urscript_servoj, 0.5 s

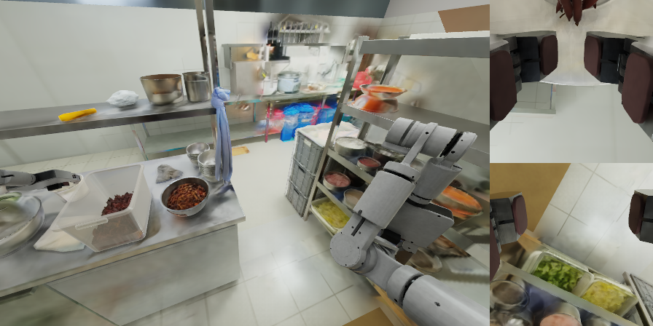R joints 154 -107 -63 -98 121 -142 -12, 360 -452 60, 1 -1 -100, 66 75 0, 101. L joints 16 25 138 44 -63 -54 -4, 750 971 67, 67 36 -65, -47 88 1, 36. Torso joints 265. Base. Camera 54 -1 682, 82 1 -58, 0 -100 -1
servoj([2.6791, -1.8588, -1.0965, -1.7122, 2.1111, -2.4701, -0.2012]) # right
rq_move(0) # right
servoj([0.2737, 0.4322, 2.4062, 0.7760, -1.0977, -0.9499, -0.0635]) # left
rq_move(166) # left
set_torso([0.265])
set_base([0.000, 0.000, 0.0000])

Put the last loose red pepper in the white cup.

servoj([0.2775, 0.4184, 2.4025, 0.8050, -1.0976, -0.9625, -0.0783]) # left
rq_move(228) # left
set_base([0.000, 0.000, 0.0001])
